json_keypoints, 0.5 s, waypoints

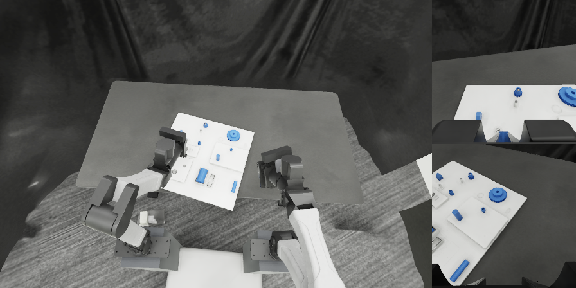R 245 -200 136, 72 26 -64, 34 -94 0, 48. L 407 122 87, 91 -28 -30, -29 -96 0, 9. Camera -92 -14 961, 49 0 -87, 2 -100 1
{"right": {"points": [158.4, -232.0, 212.9, 233.4, -168.4, 136.2, 256.7, -232.3, 136.1]}, "left": {"points": [297.4, 155.0, 122.4, 402.9, 107.7, 86.9, 411.4, 135.9, 86.8]}}

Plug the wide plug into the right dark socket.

{"right": {"points": [158.6, -232.0, 213.2, 233.3, -167.9, 136.3, 256.9, -232.8, 136.2]}, "left": {"points": [296.5, 155.7, 119.4, 402.9, 113.1, 82.5, 408.6, 132.3, 82.4]}}
